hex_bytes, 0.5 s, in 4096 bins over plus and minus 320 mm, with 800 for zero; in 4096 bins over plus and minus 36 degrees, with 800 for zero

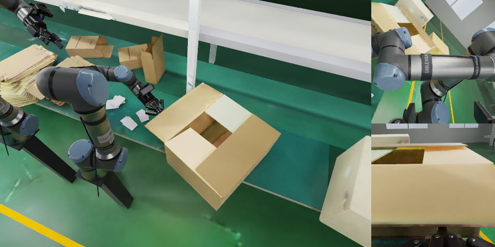R -122 934 682, 67 31 -67, -71 0 -71, 0. L -610 617 862, 69 32 -65, -24 -74 -63, 75. Camera 1115, 0 83 56, 100 0 0

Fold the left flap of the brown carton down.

A4A8048247F9695816FFD800800800800800800246
